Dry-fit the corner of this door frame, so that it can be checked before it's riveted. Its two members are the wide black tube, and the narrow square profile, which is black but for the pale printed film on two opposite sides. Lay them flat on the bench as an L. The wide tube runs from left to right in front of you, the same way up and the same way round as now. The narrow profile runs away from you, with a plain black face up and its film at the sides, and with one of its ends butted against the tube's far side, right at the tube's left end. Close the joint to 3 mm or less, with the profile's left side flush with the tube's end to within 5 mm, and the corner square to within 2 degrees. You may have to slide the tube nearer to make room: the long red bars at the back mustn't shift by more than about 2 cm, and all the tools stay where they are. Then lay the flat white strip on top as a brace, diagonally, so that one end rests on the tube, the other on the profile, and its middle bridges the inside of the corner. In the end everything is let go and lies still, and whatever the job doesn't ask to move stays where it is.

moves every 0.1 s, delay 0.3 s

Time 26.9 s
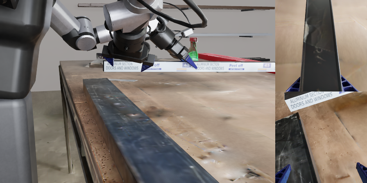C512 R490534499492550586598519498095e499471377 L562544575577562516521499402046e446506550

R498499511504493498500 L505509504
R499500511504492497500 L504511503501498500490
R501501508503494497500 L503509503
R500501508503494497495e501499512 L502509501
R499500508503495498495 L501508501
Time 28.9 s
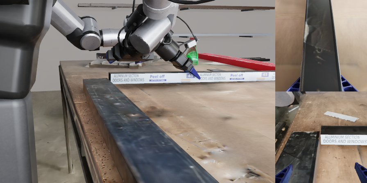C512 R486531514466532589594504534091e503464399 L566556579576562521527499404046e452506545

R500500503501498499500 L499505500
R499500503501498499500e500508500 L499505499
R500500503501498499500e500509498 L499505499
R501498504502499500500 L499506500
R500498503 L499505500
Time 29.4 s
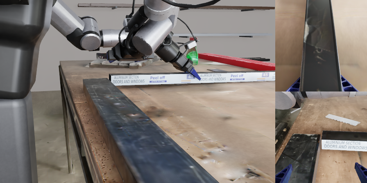C512 R485530516464530588593502538091e503465401 L567557579576561521527499404046e452506545

L499503499
L499502499
L499502499
L499502499
L499502499
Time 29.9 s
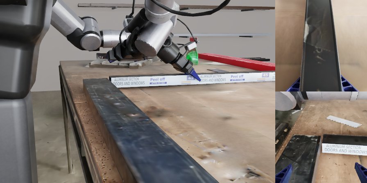C512 R485530517463529588592501539091e503467401 L567559579576561521527500404046e452506544

L499502499
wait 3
L500502500
L500503500
L499503500
L500503500
L500504500
L500504501
L500500500
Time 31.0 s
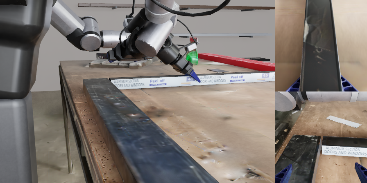C512 R485530517463529588592501539091e503467401 L566560578576561521527500404046e452506544

L500500500
hold
hold
hold
hold
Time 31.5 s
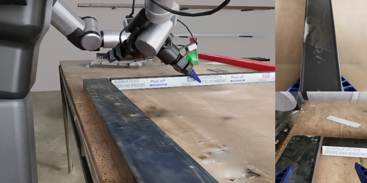C512 R485530517463529588592501539091e503467401 L567560578576561521527500404046e453506544

L499500499
L498500498
L498501498500501499490
L498500498
L497500498
L497501498
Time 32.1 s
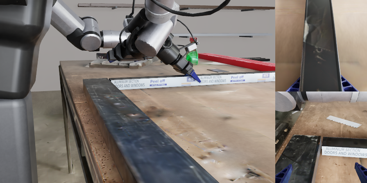C512 R485530517463529588592501539091e503467401 L567560578576561521527500404046e452507544

L498501499500501500490
L497501499
L496501500
L495501500
L496501501
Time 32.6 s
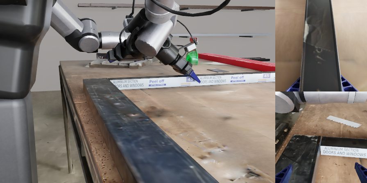C512 R485530517463529588592501539091e503467401 L566560576577561520525499403046e451508544

L498501501
L498501502
L498501502
L498501502
L498501502
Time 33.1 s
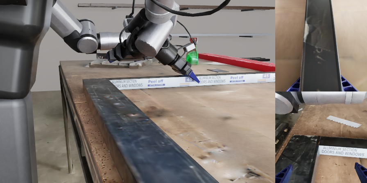C512 R485530517463529588592501539091e503467401 L565560576577561519525499403046e449509545

L499501502
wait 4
L499501500501500501540
L499501500501500501540
L500500498500500500538
L501500498500500500518
hold
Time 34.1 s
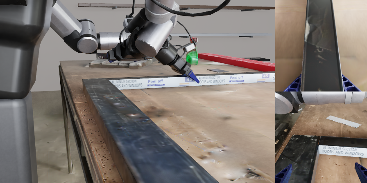C512 R485530517463529588592501539091e503467401 L564560577577561520525500403061e449509545

hold
hold
hold
L497492498
L493485497
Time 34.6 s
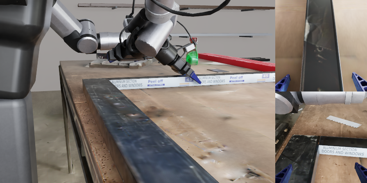C512 R485530517463529588592501539091e503467401 L564560577576561520526500403089e449509545

L490483499
L490484499
L490483500
L490482500
L481479508500502504493
L472476516499504508493
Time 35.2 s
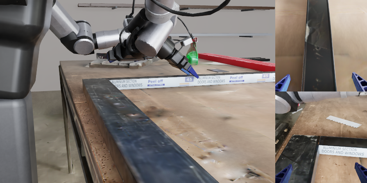C512 R485530517463529588592501539091e503467401 L561553575576561520525500403089e445510548

L468472524500505510486
L468474524500505511490
L477481518500503508488
L486490511500502505492
L488497507500502504495
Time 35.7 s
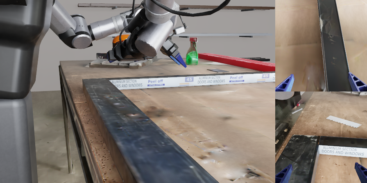C512 R485530517463529588592501539091e503467401 L548542581569571515519502402076e440504557

L488495508500502504500
L487496507500502504500
L488495508500501504500
L488496507500502504500
L488499506500502503500
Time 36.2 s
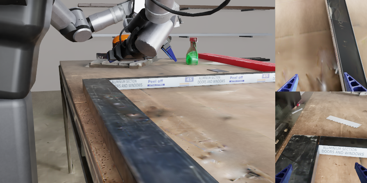C512 R485530517463529588592501539091e503467401 L540537586562577512513504401066e438498561

L487502505500501504500
L485505505499502505500
L486505505499502504500
L486504505500501504500
L485505504500502504500
